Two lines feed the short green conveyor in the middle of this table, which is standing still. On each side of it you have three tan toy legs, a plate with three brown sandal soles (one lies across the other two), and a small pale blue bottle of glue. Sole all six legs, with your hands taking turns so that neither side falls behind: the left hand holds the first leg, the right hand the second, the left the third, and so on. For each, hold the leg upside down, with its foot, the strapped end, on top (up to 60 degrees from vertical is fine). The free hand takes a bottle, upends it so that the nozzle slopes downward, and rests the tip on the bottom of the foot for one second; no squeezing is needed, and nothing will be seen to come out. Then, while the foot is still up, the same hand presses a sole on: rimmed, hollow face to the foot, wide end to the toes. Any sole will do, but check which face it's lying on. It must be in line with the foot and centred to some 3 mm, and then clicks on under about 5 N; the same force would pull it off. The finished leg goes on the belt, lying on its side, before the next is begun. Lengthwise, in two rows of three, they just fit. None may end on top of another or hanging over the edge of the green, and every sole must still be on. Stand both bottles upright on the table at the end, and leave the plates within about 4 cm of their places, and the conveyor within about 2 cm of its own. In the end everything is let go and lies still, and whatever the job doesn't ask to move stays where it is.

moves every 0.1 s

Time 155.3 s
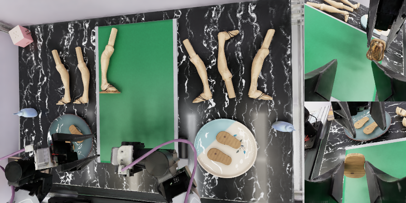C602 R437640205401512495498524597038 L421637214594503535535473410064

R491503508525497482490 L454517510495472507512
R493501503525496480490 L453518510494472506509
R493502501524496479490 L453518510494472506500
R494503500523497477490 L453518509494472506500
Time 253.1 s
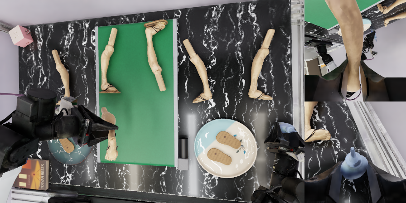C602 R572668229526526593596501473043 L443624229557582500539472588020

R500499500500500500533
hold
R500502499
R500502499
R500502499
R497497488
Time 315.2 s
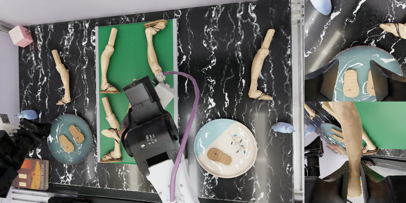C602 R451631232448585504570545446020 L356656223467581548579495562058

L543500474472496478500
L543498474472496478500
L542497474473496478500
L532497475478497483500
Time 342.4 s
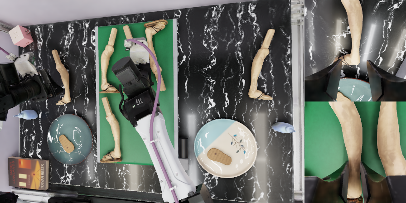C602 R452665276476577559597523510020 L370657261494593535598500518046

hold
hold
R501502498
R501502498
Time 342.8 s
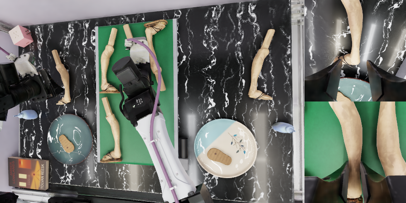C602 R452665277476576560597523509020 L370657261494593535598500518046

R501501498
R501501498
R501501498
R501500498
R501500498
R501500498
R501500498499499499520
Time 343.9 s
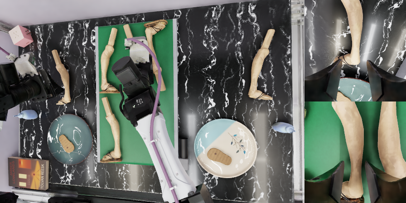C602 R451664277475576561597524510038 L370657261494593535598500518046

R503502496
R503502496
R503490494
R503478491
R505457486
R505436484500501499500
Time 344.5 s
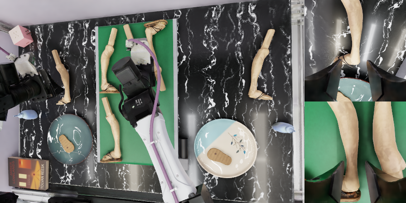C602 R454664274479580556598520507038 L370657261494593535598500518046

R520424481502504497500
R516430489505504499500
R530435485505507497500
R534453485504507496500
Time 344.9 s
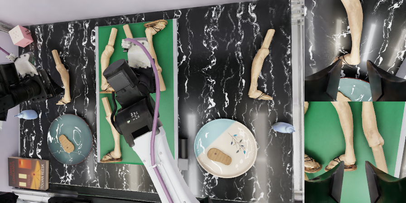C602 R460647268485580557599515504038 L370657261494593535598500518046

R543471483502509494500
R546478484502509493500
R532480491504507496500
R530479494506506496538
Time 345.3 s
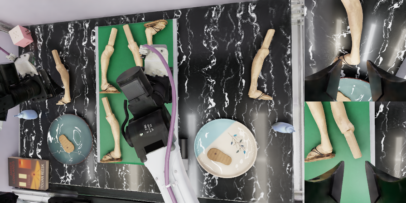C602 R474643262497583555600506495044 L370657261494593535598500518046

R530479494508505496538
R537480491508506496526
R528478498509505498500
R529475502512505498500
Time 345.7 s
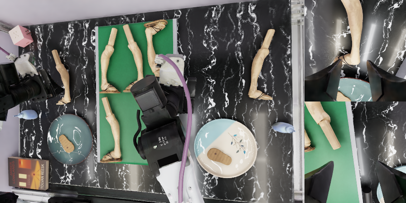C602 R485642256506584554599499490076 L370657261494593535598500518046

R530478503513504498500
R535484496512504497500
R527482501512503498500
R528481503514503498500
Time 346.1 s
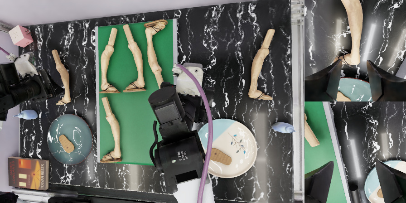C602 R497642251513582556599494486076 L370657261494593535598500518046

R528482503515502498500
R534487497514503497500
R526485502514502498500
R527484504516502499500
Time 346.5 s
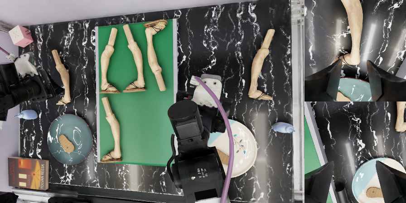C602 R507642245519579559598490482076 L370657261494593535598500518046

R528487503517501499500
R534491497516501498500
R526488502515501499500
R525486505517501499500
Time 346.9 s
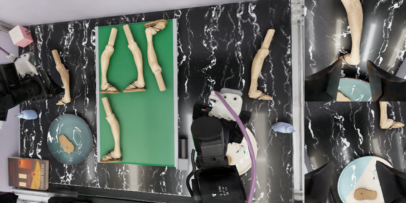C602 R517644240523576561597487480076 L370657261494593535598500518046

R525488504519500499500
R531494497519500498500
R525490502517500499500
R524488506519499500500
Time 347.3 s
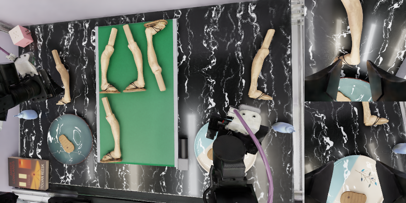C602 R529646233528569566596485475076 L370657261494593535598500518046

R522489506521497500500
R526496498521496500500
R520492502519496501500
R519488507521495501500
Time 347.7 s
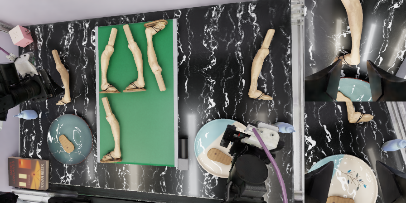C602 R539650227531563571595485472076 L370657261494593535598500518046

R519488508523494501500
R524494500523494501500
R519491503521495501500
R518486506523493500500
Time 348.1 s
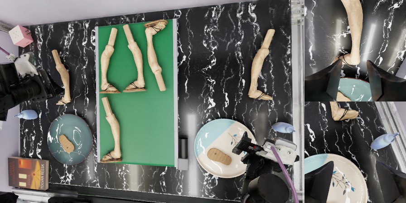C602 R548654221532557575594488468076 L370657261494593535598500518046

R519485507526492500500
R524490501527492500500
R520486503524493499500
R516482508524491498500
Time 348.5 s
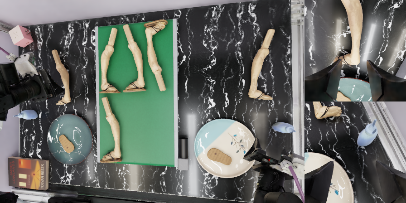C602 R558659215533548581594495465076 L370657261494593535598500518046

R513479511524489497500
R515484507522490498500
R514488504519491498500
R507483508518490496500
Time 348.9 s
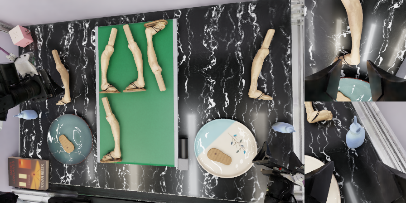C602 R565662212532539586594500465076 L370657261494593535598500518046

R503481511516490495500
R500483511514490495500
R500485510512491495500
R500488508510493496500
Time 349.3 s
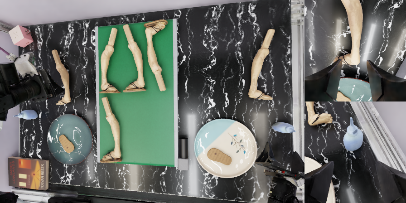C602 R567662212530534589595502468076 L370657261494593535598500518046

R500489508510493496500
R500489508509493496500
R501491507509494496500
R499488507508494496500
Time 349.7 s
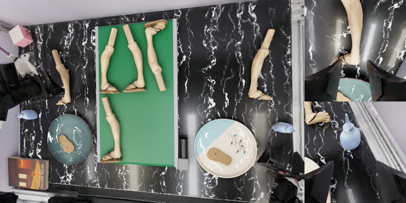C602 R568664211529533590595503468076 L370657261494593535598500518046

R497486508508494495500
R496484509508494495500
R496485509508494496500
R495486508507494496500
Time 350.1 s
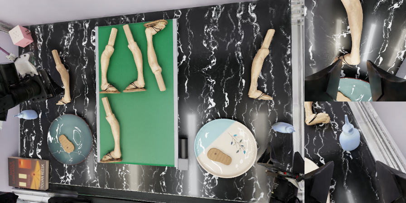C602 R568663212529531591595502469076 L370657261494593535598500518046

R495487508507494497500
R496488507506495497500
R498490506505497497500
R500492504504498498500
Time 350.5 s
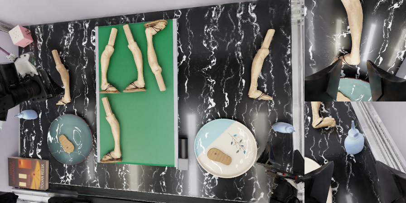C602 R567661213525527593596502474076 L370657261494593535598500518046

R501495502
R501497501
hold
hold
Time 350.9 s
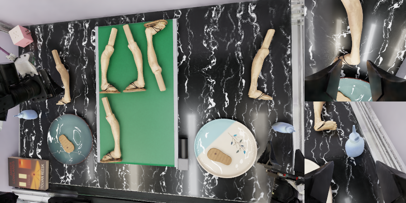C602 R567660214524525594597501475076 L370657261494593535598500518046

hold
R499504502499505500500 L500511504
R498506505499508500500 L500523508
R498510508499514500500 L499538509
R499512511500519501500 L499549508
R504507507501518500500 L500540504
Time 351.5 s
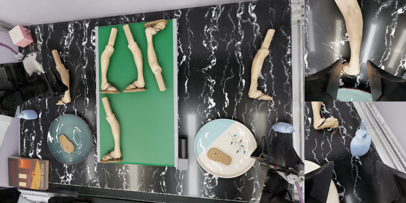C602 R564664217530528591595500469076 L370665263494594535598500518046

R511504508502522500500 L500534502
R516501509503526499500 L500526503
R516502514503528499500 L500519501
R519500518503529498500 L500516499
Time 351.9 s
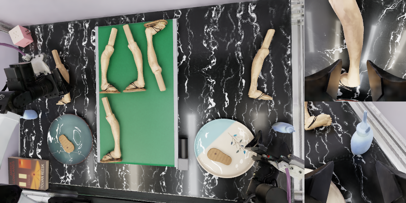C602 R563669220544531584589499453076 L370671264494593536598500517046

R527493518505525497500 L500512498
R528491515506520498500 L500510497
R524493511505515499500 L500510495
R519495510504510499500 L500511494
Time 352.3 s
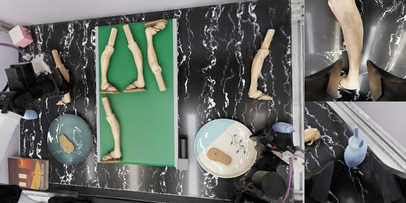C602 R569670224557529577580499441076 L370672265494593536598500517046

R515494509504508499500 L500509495
R513494509503506499500 L500505497
R512494510503505499500
R512494511503504499500
